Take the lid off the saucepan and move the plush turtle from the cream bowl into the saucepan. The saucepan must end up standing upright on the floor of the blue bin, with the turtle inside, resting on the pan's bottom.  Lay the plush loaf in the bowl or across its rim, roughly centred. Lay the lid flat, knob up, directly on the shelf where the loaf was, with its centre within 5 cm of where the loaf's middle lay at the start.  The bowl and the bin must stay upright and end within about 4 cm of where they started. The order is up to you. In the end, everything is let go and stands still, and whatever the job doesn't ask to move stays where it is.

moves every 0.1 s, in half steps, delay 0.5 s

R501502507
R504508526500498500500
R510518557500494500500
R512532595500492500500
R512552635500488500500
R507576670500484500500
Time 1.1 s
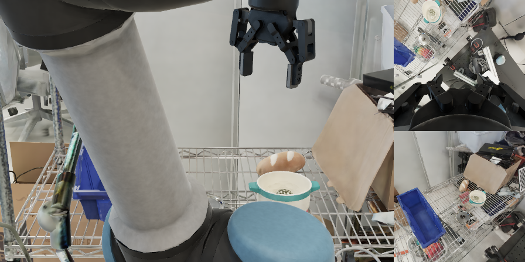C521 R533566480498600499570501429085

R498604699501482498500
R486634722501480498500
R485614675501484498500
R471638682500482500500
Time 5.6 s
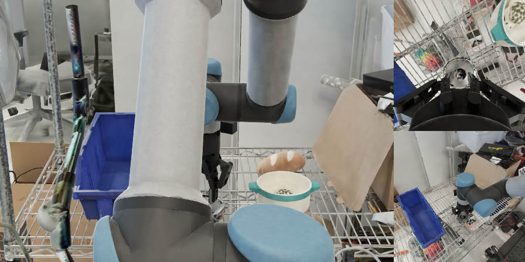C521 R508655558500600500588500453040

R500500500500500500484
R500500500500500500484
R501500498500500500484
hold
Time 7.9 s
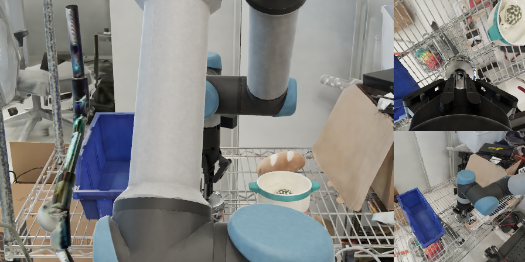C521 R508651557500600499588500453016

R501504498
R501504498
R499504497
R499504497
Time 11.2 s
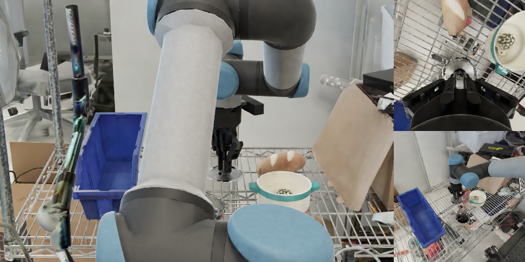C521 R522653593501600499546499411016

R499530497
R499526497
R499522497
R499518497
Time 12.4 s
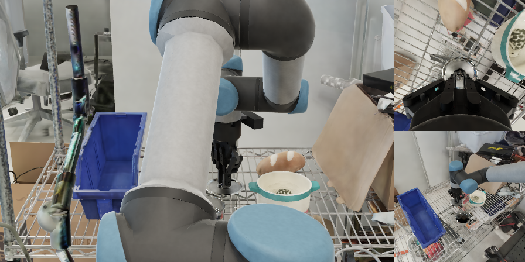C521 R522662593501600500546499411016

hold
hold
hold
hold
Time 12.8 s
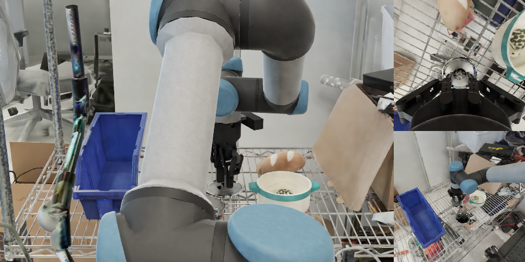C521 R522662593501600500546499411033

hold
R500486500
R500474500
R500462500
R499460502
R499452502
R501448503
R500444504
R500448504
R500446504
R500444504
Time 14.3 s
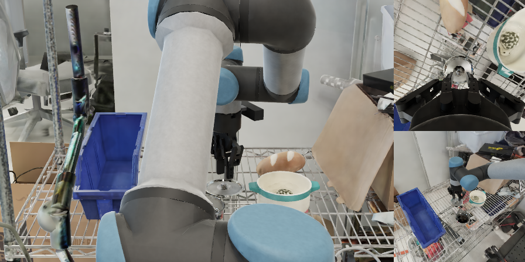C521 R522656592500600499546499411033

R500476504
R500482504
R501484503
R499486502
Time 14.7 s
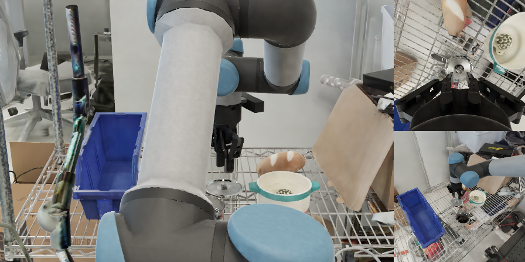C521 R522651592500600499546499411033

R499490502
R499494502
hold
hold
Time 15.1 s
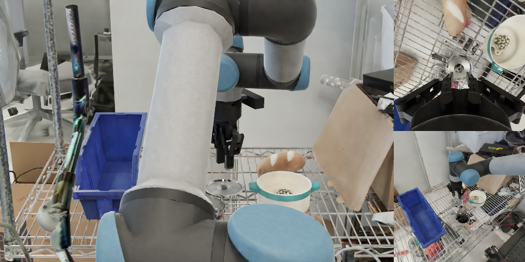C521 R522649592500600499546499411033

hold
hold
hold
hold
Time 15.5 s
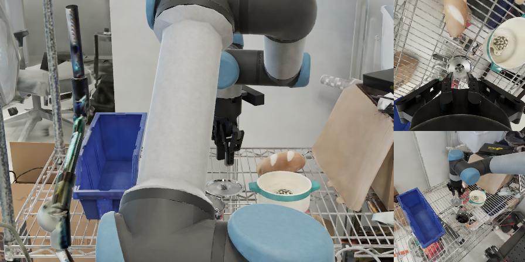C521 R522647593501600500546499411033

hold
R499504497
R499504497
R540502474496500509500
R625498416491498531500
R696488356489500550500
R678486367490500546500
R663480367495502546500
R607484408499502532500
R565486439501502522500
R535490465501502512500
R517492481501500507500
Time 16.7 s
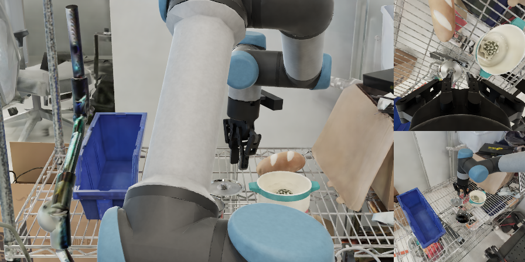C521 R534647585491600496547501412033

R509494491
R504494495
R503496499
hold
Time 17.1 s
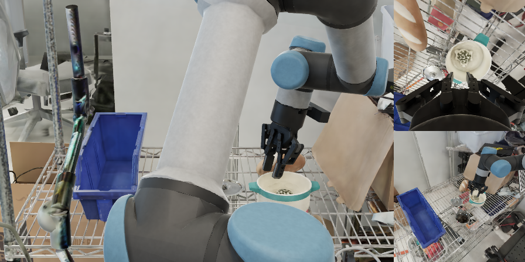C521 R549646573477597494546506411033

hold
hold
hold
hold
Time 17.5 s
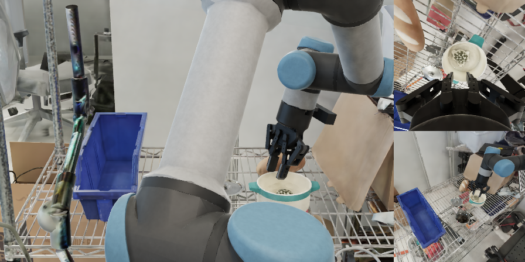C521 R550645571474597495546507411033

R500512500
R502524501
R502536501
R503546499
R501554498
R501558498
R500554496
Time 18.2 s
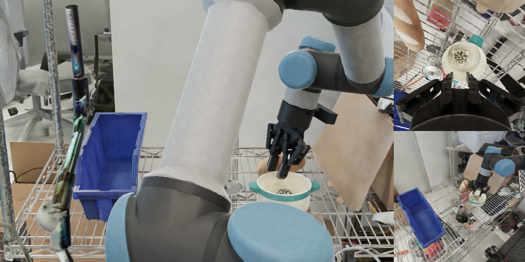C521 R551645571474596495546508411033

R500554496
R500554496
R500556496
R500552496
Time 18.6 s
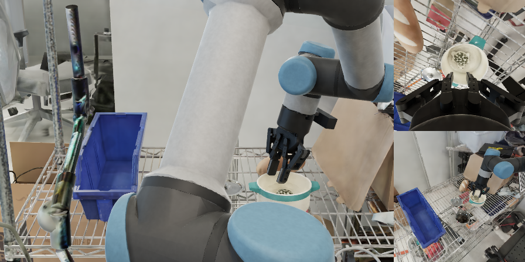C521 R551648571474597495546508411033

R500548496
R500544496
R500540496
R500536496
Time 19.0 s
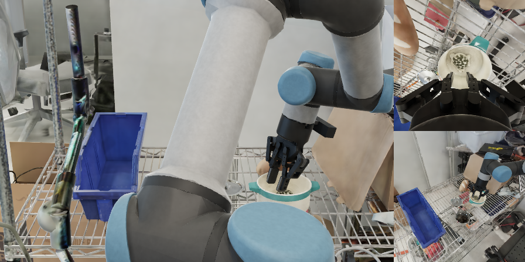C521 R551654571474597495546508411033

R500530496
R500522496
R500518496498500499466
R500514496498500499466
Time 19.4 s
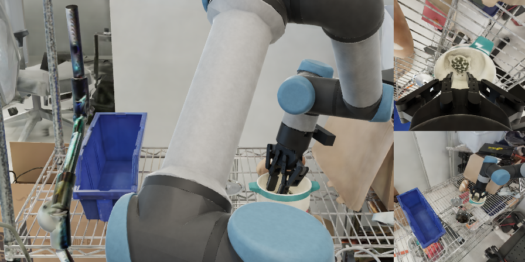C521 R551658571474597495546508411033

R500512496498500499466
R500512496
R500512496498500499479
R499508497498500499483
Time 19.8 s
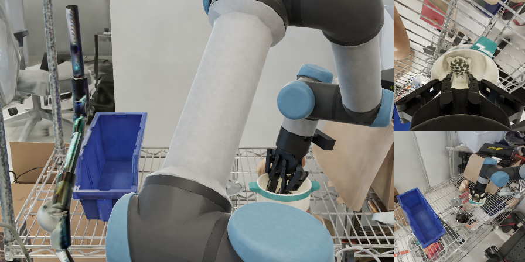C521 R551661571474597495546508411033

R499506497500500500483
R499504497500500500483
R499504497
R499504497
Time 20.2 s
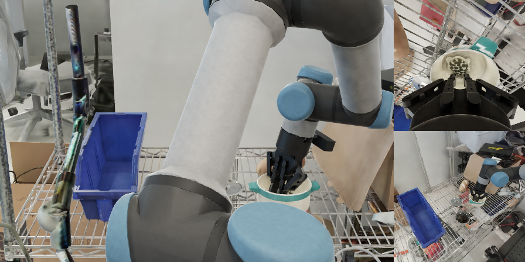C521 R551661571475597495546508411017

R499504497
R499504497
R499492497
R499480497
R499468497
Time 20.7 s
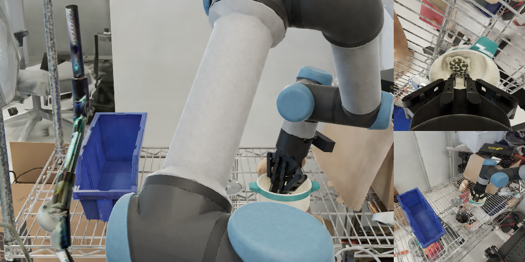C521 R551662571475597495546508411017

R499462497
R500454500
R500448500
R501442503
R501444503
R503442503
R502440505
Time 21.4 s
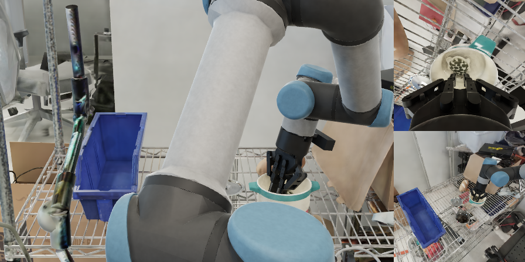C521 R551660571475597495546507411017

R502438505
R502440505
R502440505
R502438505
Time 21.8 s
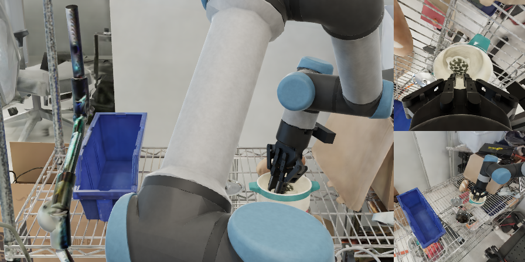C521 R551656570474596494546507411017

R504436506
R504440506
R504450506
R502462505
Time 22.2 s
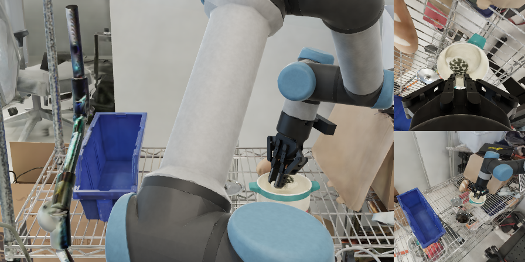C521 R550650570474596494546507411017

R502472505
R502478505
R502482505
R502482505
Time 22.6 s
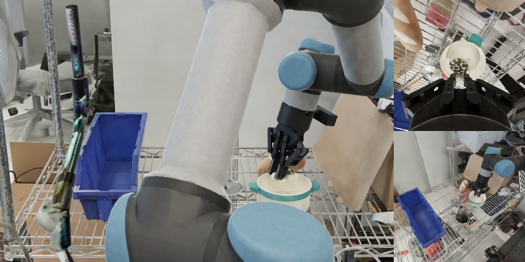C521 R550645570474596494546507411017

R502484505
R502488505
R501492503
hold
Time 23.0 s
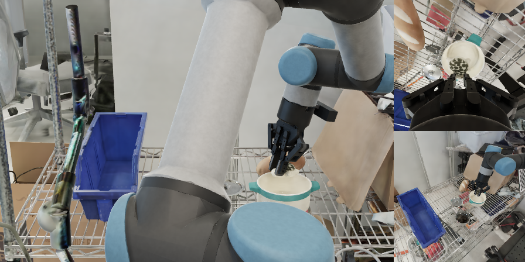C521 R551643570474596494546507411017

hold
hold
R500504500
R500504500
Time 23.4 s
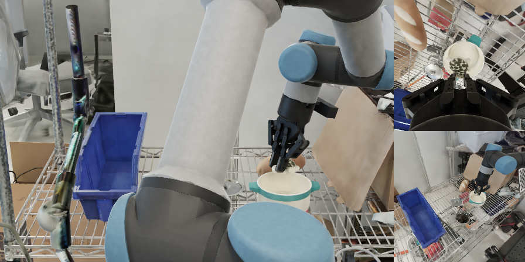C521 R551641571475597495546507411017

R500504500
R500504500
R498504499
R498504499
R498504499
R439512484500486500490
R311526443500454500490
R193538388500422500490
R219530393500428500490
R285520412500444500490
R322516413500452500490
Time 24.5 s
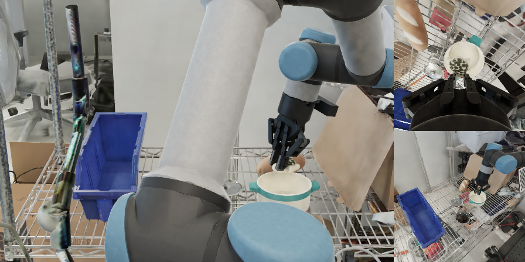C521 R551640571475597495546508411017

R385508439501468498490
R423504457501478498490
R455500473501486498490
R478496486501492498490
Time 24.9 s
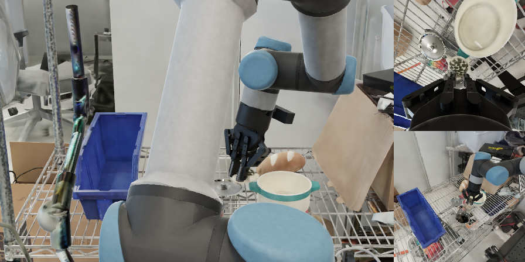C521 R524645563476596489565507424017

R490494493
R497494497
R498494499
R500496500
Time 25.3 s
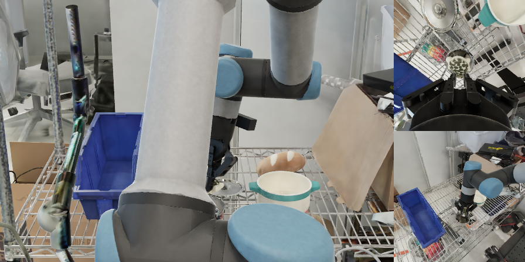C521 R508647555478596485575507435017

hold
hold
hold
hold
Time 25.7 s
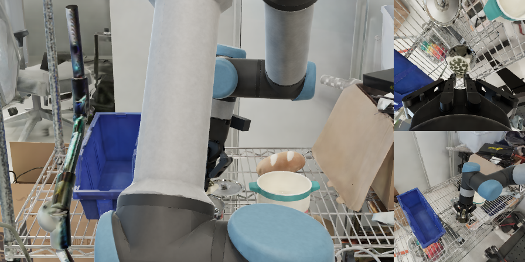C521 R505646553479597485577507437017

hold
R504512502
R505524504500504500490
R505532504
R505542502
R504548502
R504554500
R503544499
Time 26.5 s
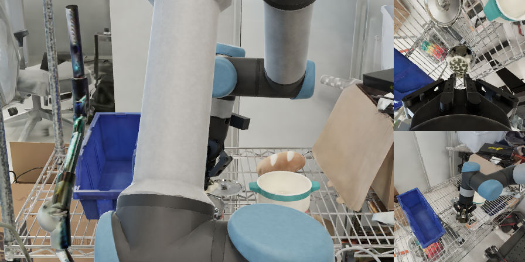C521 R505646553479597485577507437017

R503546499
R502546496
R502550496
R502544496
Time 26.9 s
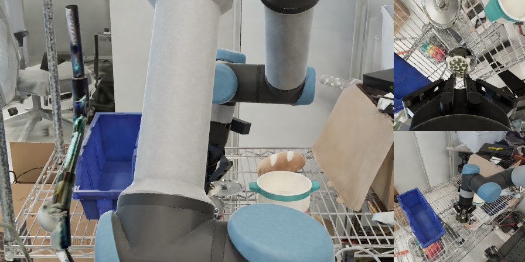C521 R506650554479597486577507436017

R502540496
R502534496
R502530496
R502528496
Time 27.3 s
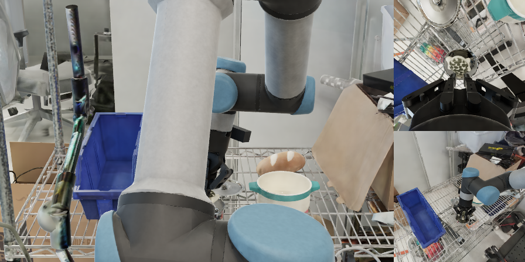C521 R506654554479597486577507436017

R500522496
R500518496
R500514496497502501514
R500512496497502501511
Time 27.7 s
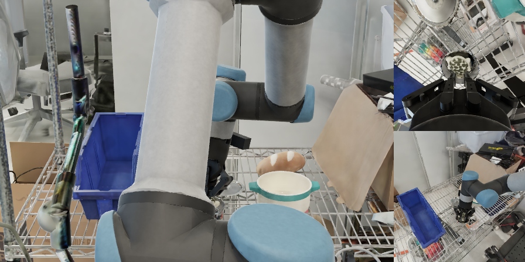C521 R506658554479597486577507436017

R499510497497502501511
R501508498499502502511
R501506498499500502507
hold
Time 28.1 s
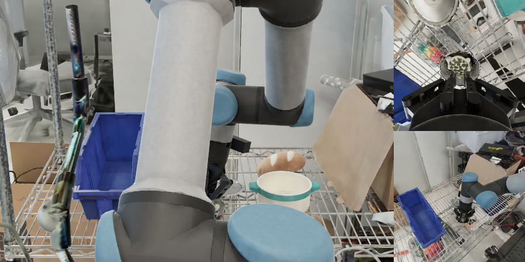C521 R506660554479597486576507436017

hold
hold
hold
hold
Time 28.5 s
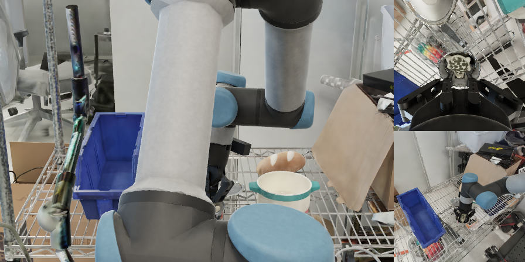C521 R506661554479597486576507435028

hold
hold
R500486500
R500474500
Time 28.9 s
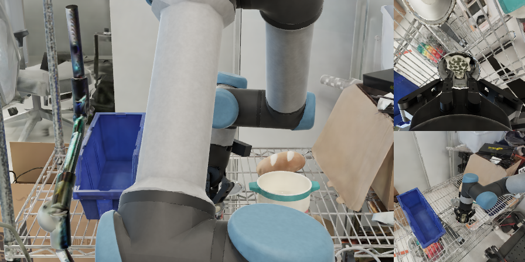C521 R506662554478597485576507435028

R500462500
R499456502
R499452502
R498448504
R500446504
R500448504
R500458504
R500470504
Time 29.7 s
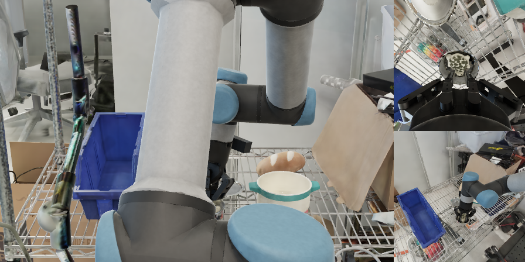C521 R506659553478596485576507436028

R500478504
R499484506
R499490506
R500494504
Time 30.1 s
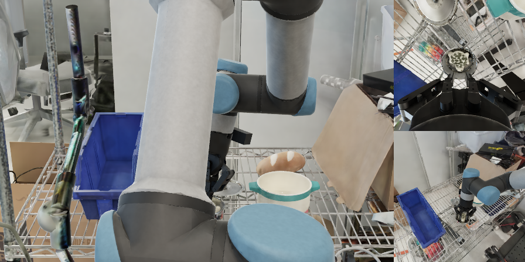C521 R506654553478596485576507436028

hold
hold
hold
hold
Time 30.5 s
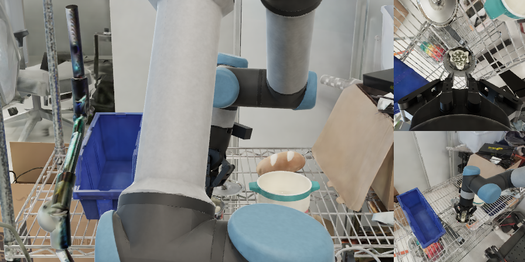C521 R506651553478596485576507436028

hold
hold
hold
hold
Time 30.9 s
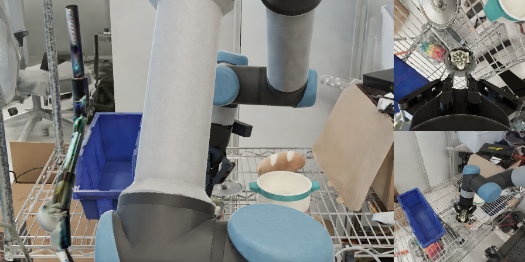C521 R506650554478597486576508436028

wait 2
R498504499501496498500
R493508501505480494500
R484512506513458486500
R474516510521436479500
R466516513526416472500
R461514518526404468500
R459510519524402467500
R461506518521412468500
R467502514516430474500
R478502510510454483500
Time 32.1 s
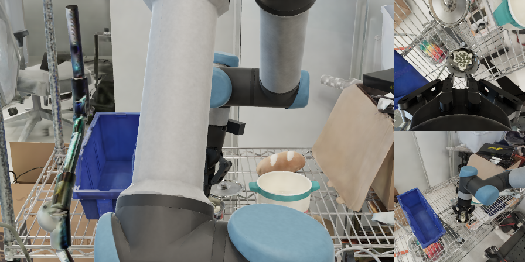C521 R505651555485598488585506448028

R487500505505472489500
R493502501502486495500
R497502501501492498500
hold
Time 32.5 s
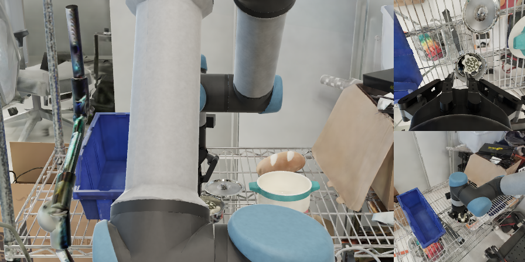C521 R500653557502600496599498484028

hold
hold
hold
R499512497500500500490
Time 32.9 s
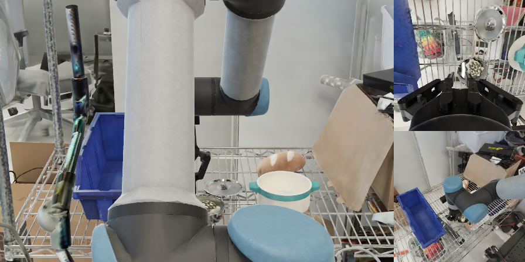C521 R498652558508600500600492499028

R497524497500500500490
R497528497500500500490
R496536498
R498540499
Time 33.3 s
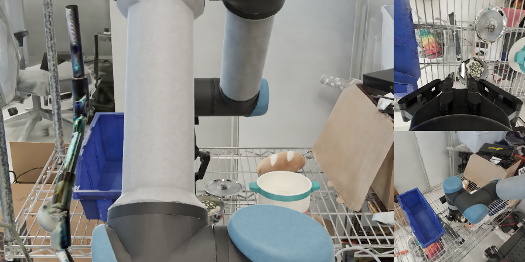C521 R498653558508600500600492501028

R498532499
R500528500
R500522500
R500518500
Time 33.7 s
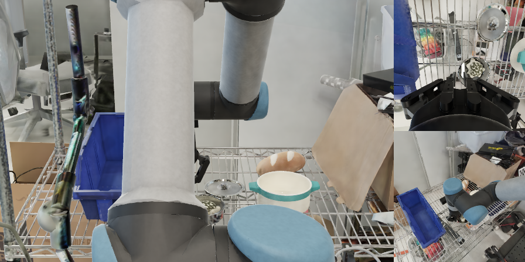C521 R498655558508600500600492501018

R500516500
R500512500
R500508500
R500504500500500500482
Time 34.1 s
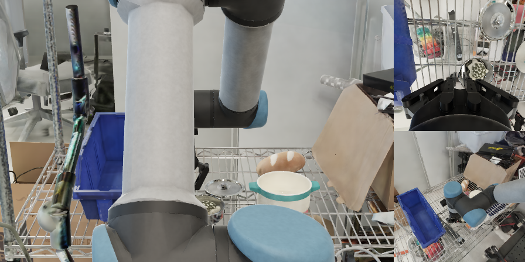C521 R498659558508600500600492501018

R500502500500500500482
R500500500500500500482
hold
R500500500500500500494
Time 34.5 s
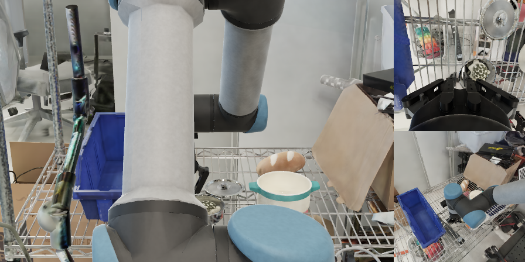C521 R498661558508600500600492501018

R500500500500500500495
R500500500500500500495
R500500500500500500495
hold
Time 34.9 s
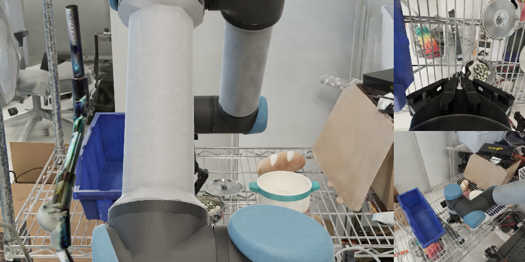C521 R498661558508600500600492501006

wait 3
R500488500
R500476500
R500464500
R500454500
R499448502
R499444502
R498442504
R498442504
R500440504
R499438506
